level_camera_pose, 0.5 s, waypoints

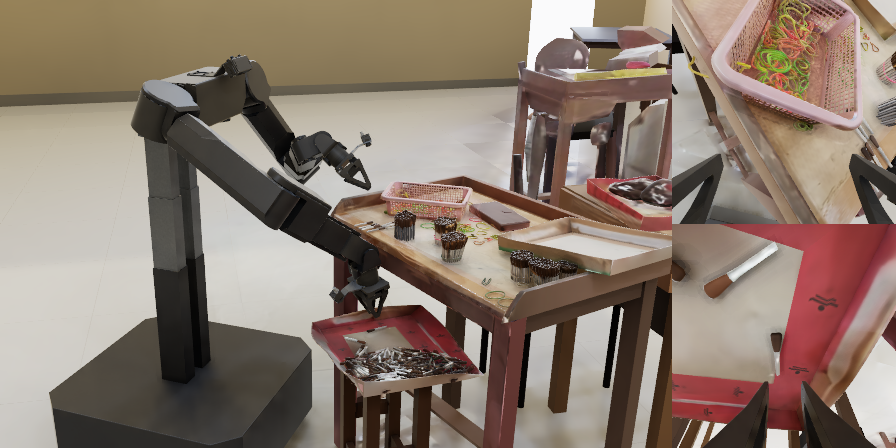R 95 869 1744, 18 98 10, -50 0 87, 25. L 85 630 2046, 72 63 -30, -5 -37 -93, 99. Camera 695, 0 34 94, 100 0 0
R524717686518598510450500587025 L521658762572563470495463407099

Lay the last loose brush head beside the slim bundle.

R527727686518598510450500587025
